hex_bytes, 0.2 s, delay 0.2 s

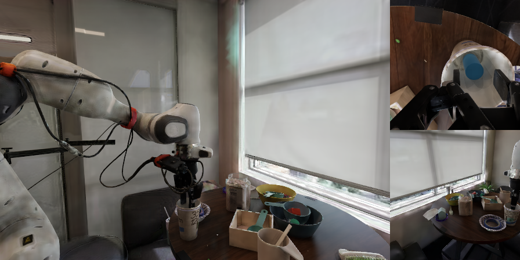R -30 305 661, 0 100 1, -62 0 78, 48. Camera 423, 0 7 100, 100 1 0

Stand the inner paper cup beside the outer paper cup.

8067FD837800800800760
